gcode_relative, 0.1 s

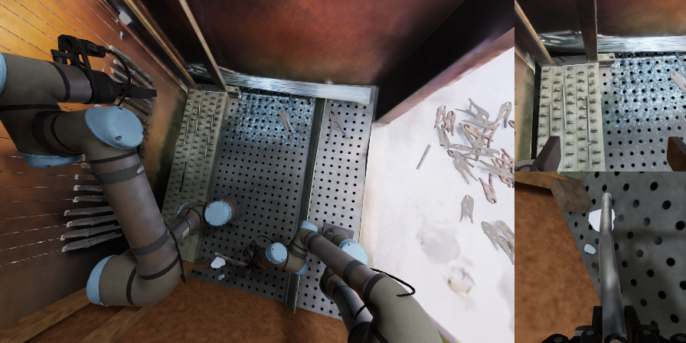R -239 113 234, -59 37 -71, 63 -34 -70, 22. L 378 549 713, 48 1 -88, 2 -100 0, 88. Camera 187 60 1160, 8 15 -99, 26 -96 -13

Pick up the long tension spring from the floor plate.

T1 G91 G1 X4.3 Y-3.4 Z-8.5 A2.3 B-5.1 C0.4 S0.0
